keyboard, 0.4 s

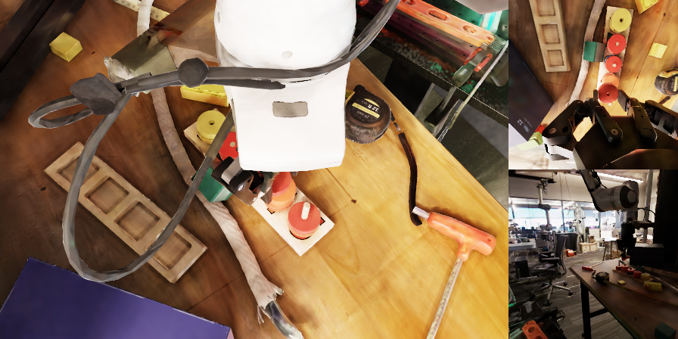R 24 439 215, 1 100 -2, 69 0 73, 35. Camera 537, 1 89 45, 100 -1 0

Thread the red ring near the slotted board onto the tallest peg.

> d20 f4 s17 e3 x35
